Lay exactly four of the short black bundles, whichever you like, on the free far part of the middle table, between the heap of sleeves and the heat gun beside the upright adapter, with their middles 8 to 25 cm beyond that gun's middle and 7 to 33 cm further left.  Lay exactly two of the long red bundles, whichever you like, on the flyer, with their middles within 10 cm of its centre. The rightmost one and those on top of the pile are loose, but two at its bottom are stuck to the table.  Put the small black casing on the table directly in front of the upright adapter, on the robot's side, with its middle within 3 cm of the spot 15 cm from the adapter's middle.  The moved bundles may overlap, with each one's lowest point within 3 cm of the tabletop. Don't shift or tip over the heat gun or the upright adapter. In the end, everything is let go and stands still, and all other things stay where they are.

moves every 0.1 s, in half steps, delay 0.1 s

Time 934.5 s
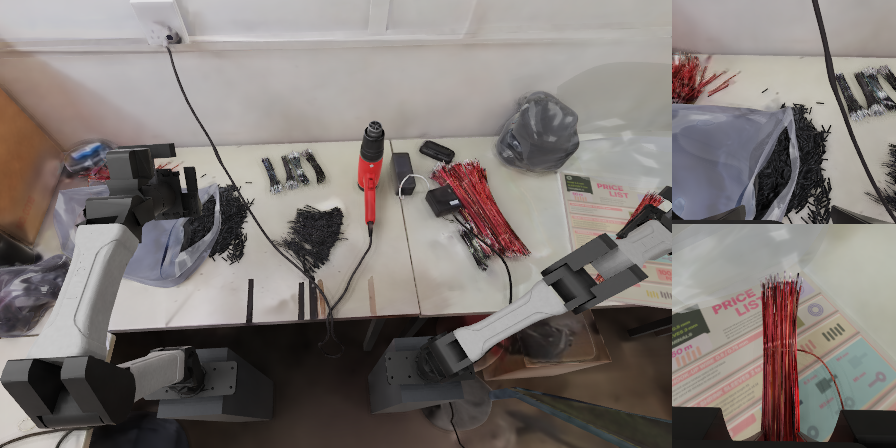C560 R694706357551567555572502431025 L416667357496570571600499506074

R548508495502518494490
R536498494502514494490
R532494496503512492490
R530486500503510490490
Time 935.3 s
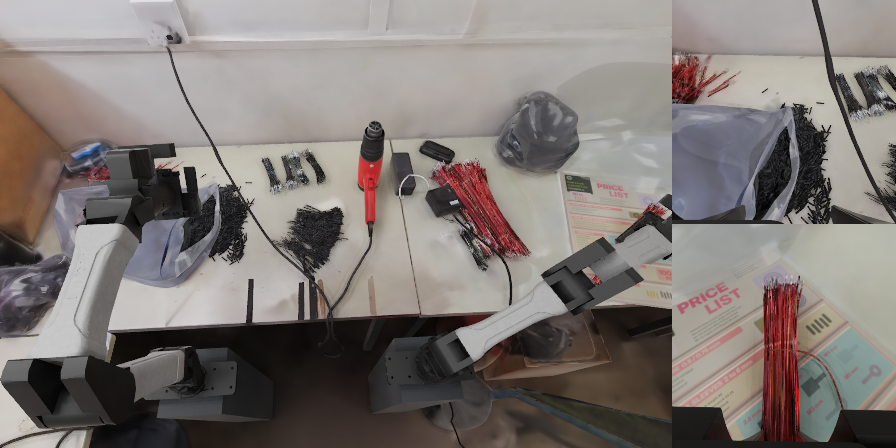C560 R699714357554567550567502426025 L416667357496570571600499506074

R520498503502504494490
R518502501500504496490
R516500501500504496528
R514492501500504494528
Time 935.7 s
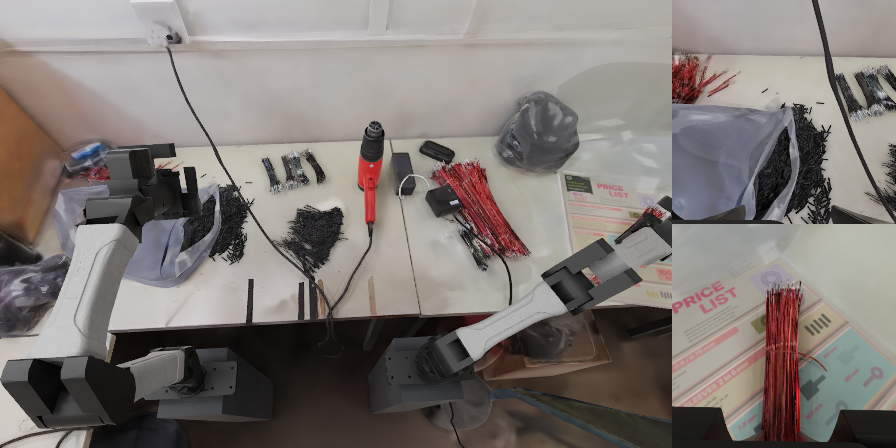C560 R700716357555567550567501425025 L416667357496570571600499506074

R514486501502504494526
R510488501500504496506
R508492499
R508492499
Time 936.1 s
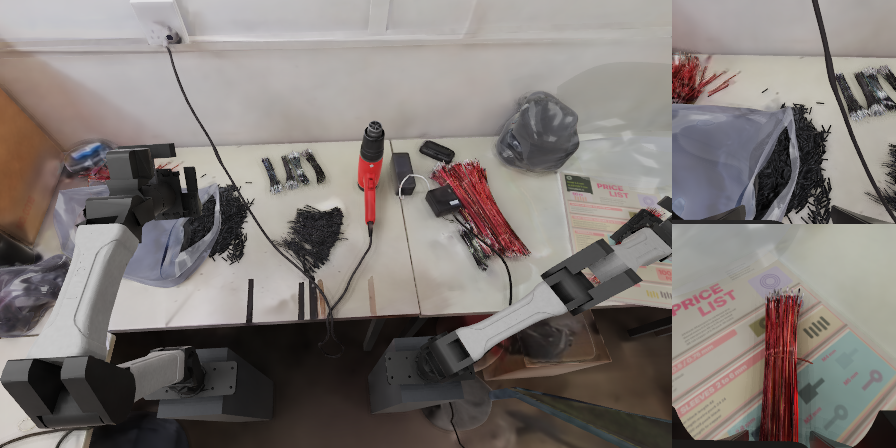C560 R701716357556566551567501425053 L416667357496570571600499506074

R508490499
R506492498
R504496500
hold
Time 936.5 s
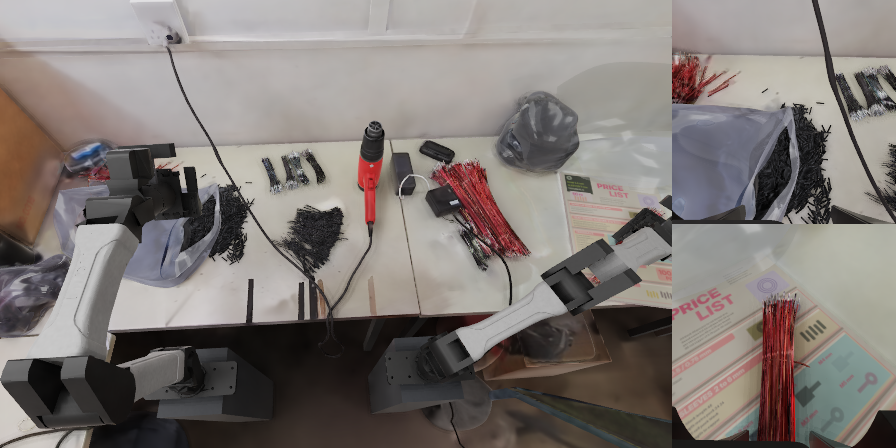C560 R702714357557565550566500425053 L416667357496570571600499506074

hold
hold
hold
R498478502502500498500
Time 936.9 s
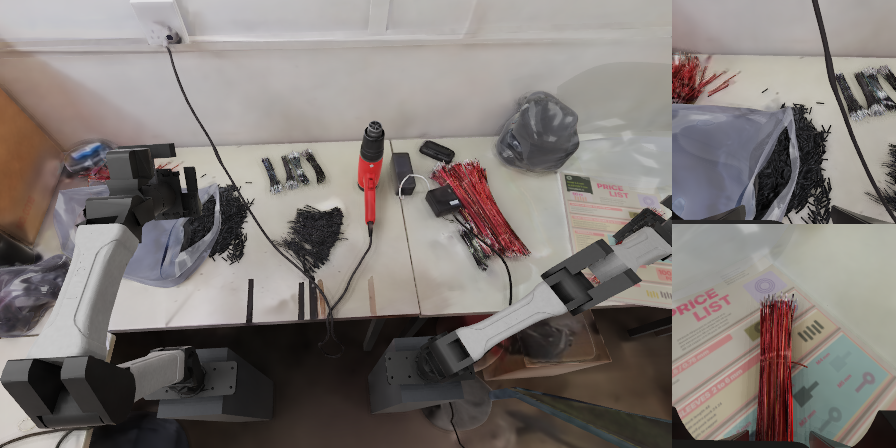C560 R702714357558565549565500424053 L416667357496570571600499506074

R498456500504500496500
R496432500506500494500
R496406498507498490500
R484386505509492489500
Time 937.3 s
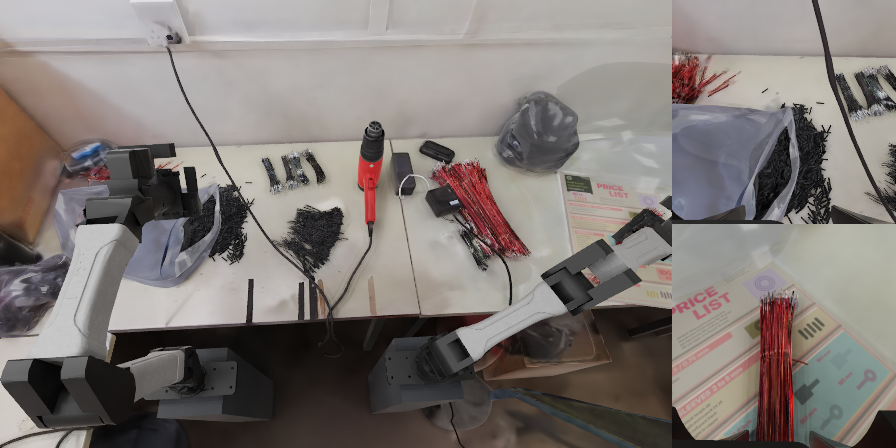C560 R702715357557566549565501424053 L416667357496570571600499506074

R471368512511486487500
R446382525509476489500
R426412535507466492500
R413444540502460496494
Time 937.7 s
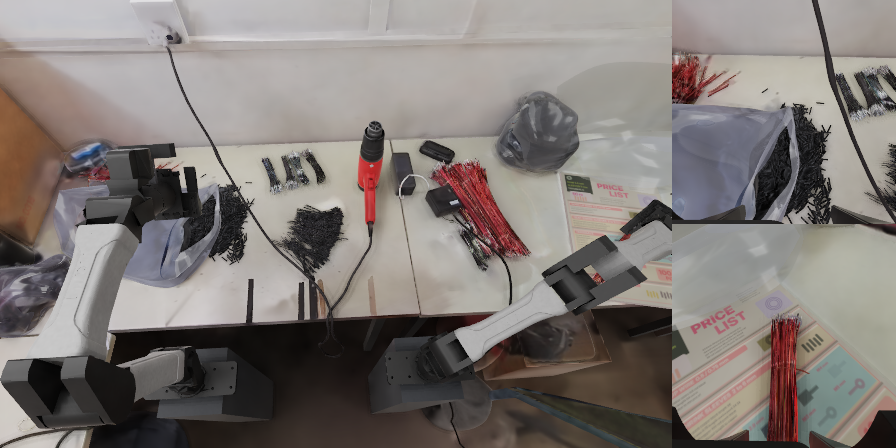C560 R698702357557563553568501426053 L416667357496570571600499506074

R405460550500454496494
R400462556500452496500
R402452554502450494500
R405444548504452494500
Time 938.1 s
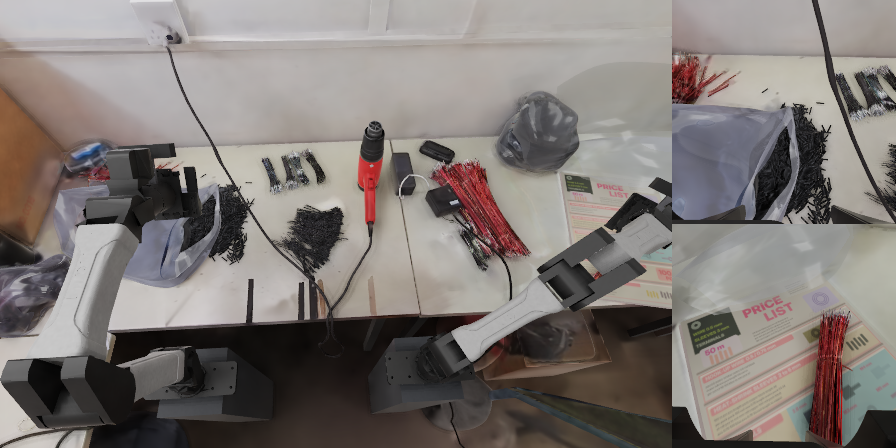C560 R686702363545565562580502440046 L416667357496570571600499506074

R405442546504454494500
R403448546504454494495
R401452546504456494495
R399458545504456496500
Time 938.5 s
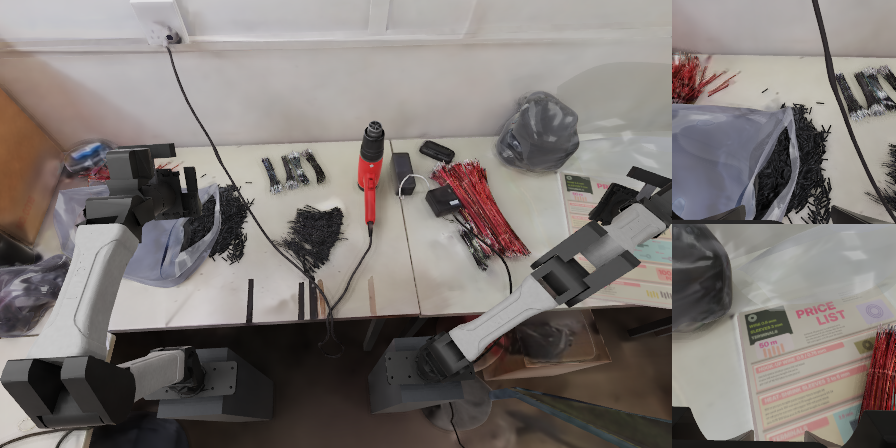C560 R673699370531565569590503457041 L416667357496570571600499506074

R399460543504458498500
R401462544504460498500
R403462544504462498500
R403464544506464498500
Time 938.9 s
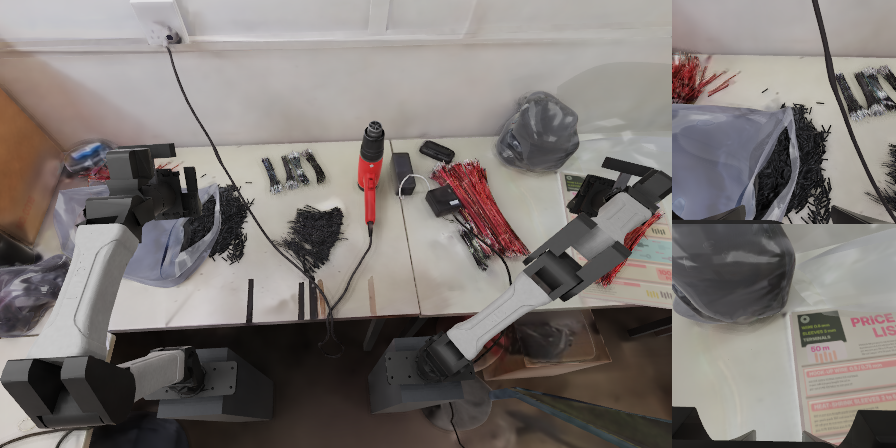C560 R660698377516566573596505474040 L416667357496570571600499506074

R403466542506464498500
R401468540506466500500
R403470540506468500500
R403470540506470502500
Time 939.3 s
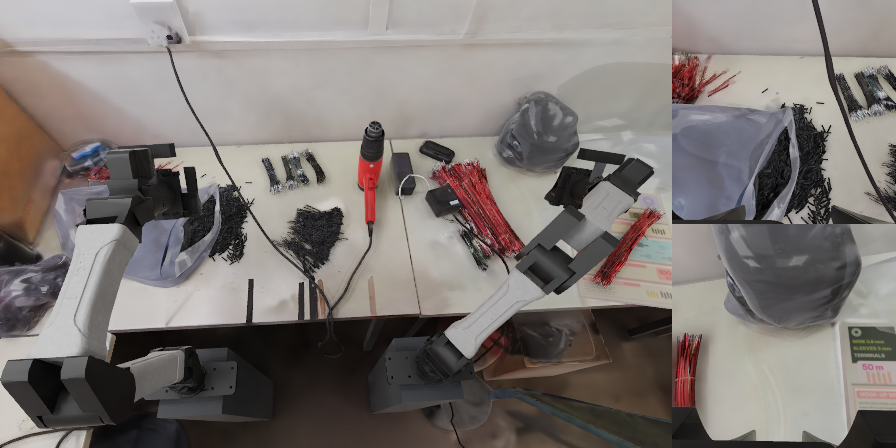C560 R647698384503567574599508489040 L416667357496570571600499506074

R403472538506470504500
R405474538506472504500
R407474538506472504500
R405476538506472504500
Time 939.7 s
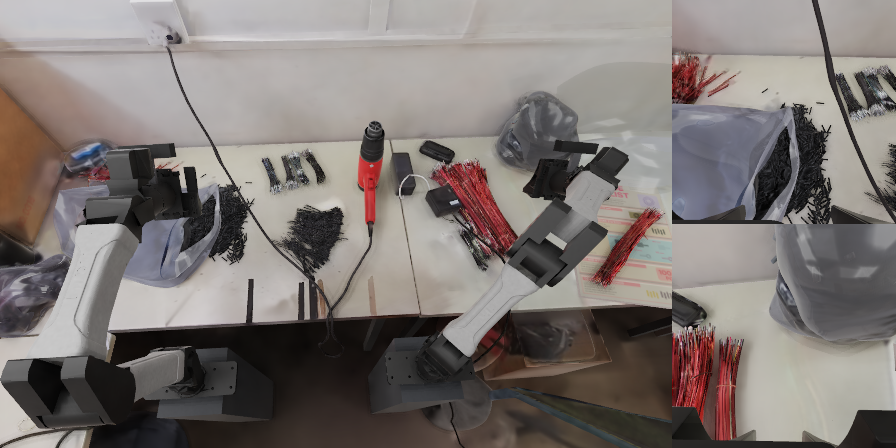C560 R634699391491567573599512502040 L416667357496570571600499506074

R407478540506472504500
R434478526506480502500
R442484522506484500500
R447488521506486500500
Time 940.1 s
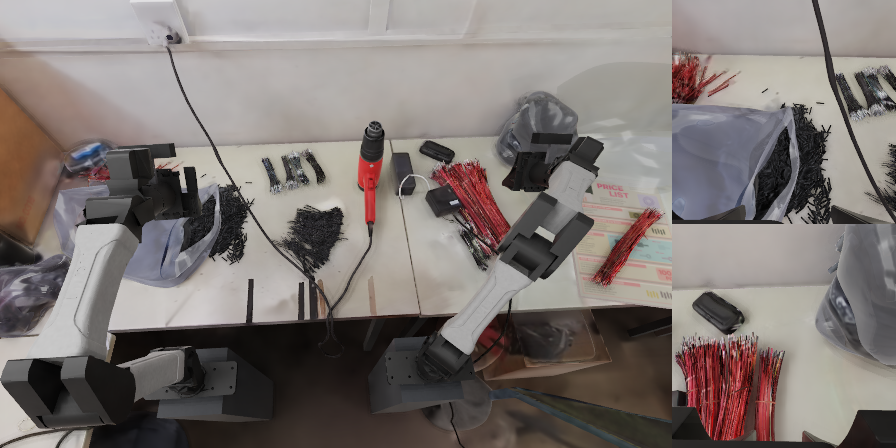C560 R622699397480567571598515513040 L416667357496570571600499506074

R447494519506488500500
R455496511504490502500
R456500503502492504500
R462500501504494502500
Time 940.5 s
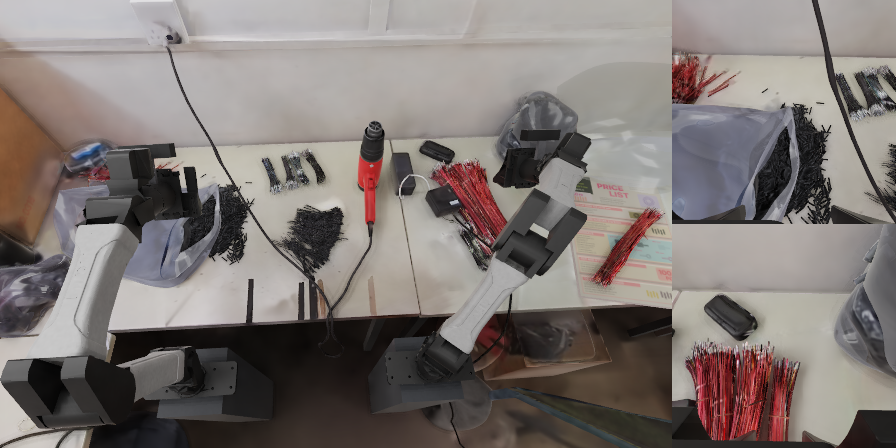C560 R617700401478566571597514517040 L416667357496570571600499506074

R462502499
R460498497
R464488500
R468482500
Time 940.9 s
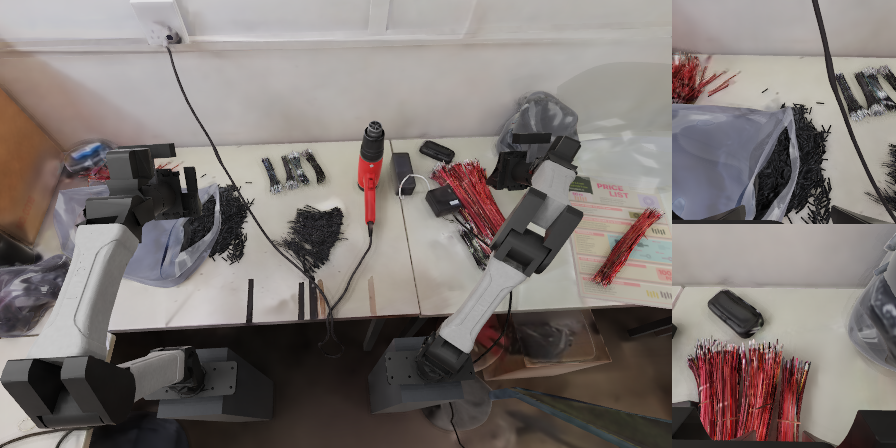C560 R613704401476567571597516518040 L416667357496570571600499506074

R472480500
R472478498
R476474496
R482468495
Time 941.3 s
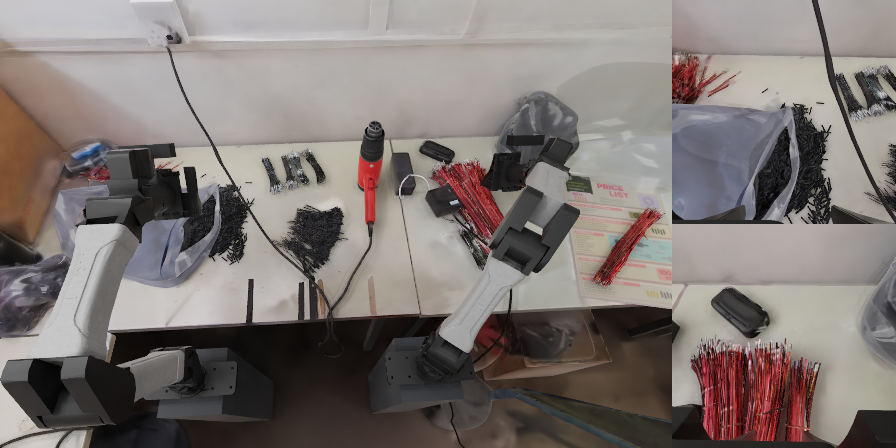C560 R611707402475566570597517519040 L416667357496570571600499506074

R486464497504500496500
R488464497506500496500
R488466497506498496500
R488464497506498496500
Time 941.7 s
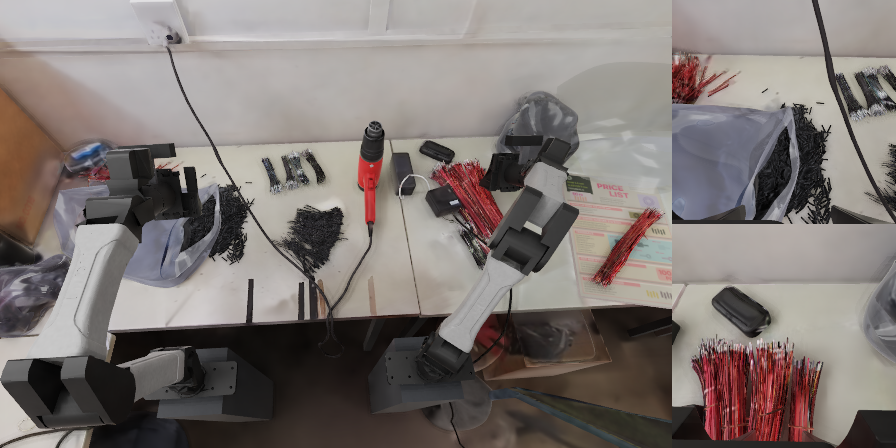C560 R610707402475567570597517518040 L416667357496570571600499506074

R490468497506498496500
R494480498
R496496498
R498508498
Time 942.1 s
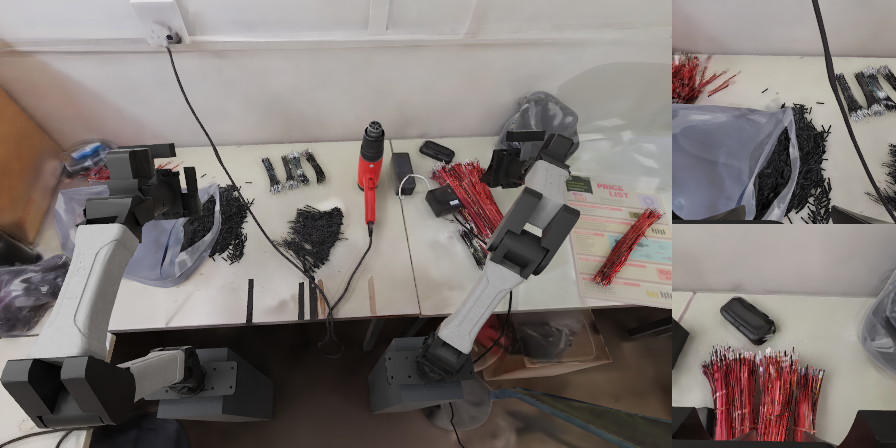C560 R609701402476565572597514519040 L416667357496570571600499506074

R498508498
R500506500
R500504500
R500504500
R500504500
R500504500
R500504500
R500504500
R495512510
R491522517
R489530521
